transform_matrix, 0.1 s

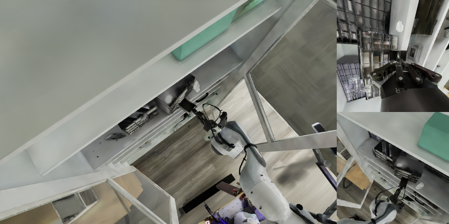R 755 -89 47, 94 9 -34, -33 -11 -94, 8. Camera 608 194 1124, 21 -13 -97, -54 -84 0
matrix: 0.120 -0.326 0.938 0.755 -0.990 -0.107 0.090 -0.089 0.071 -0.939 -0.336 0.047; gripper: 0.008

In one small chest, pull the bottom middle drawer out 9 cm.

gripper: 0.030
